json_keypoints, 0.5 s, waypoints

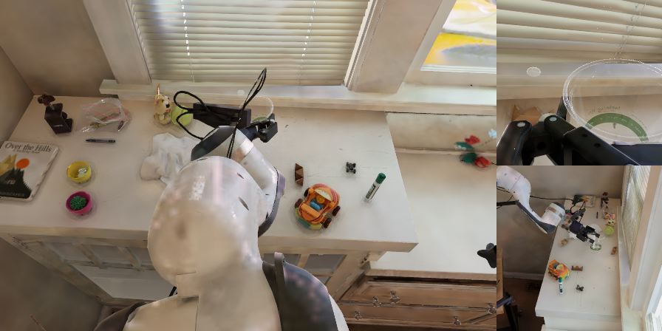R 724 -206 132, 70 -66 -26, -63 -75 22, 88. Camera 147 5 775, 55 -18 -82, -30 -95 0
{"arm": {"points": [640.2, -126.8, 163.8, 758.0, -166.1, 120.5, 690.4, -246.8, 144.4]}}

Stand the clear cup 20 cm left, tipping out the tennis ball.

{"arm": {"points": [635.3, -114.5, 136.4, 756.7, -152.5, 102.7, 683.9, -232.1, 102.8]}}
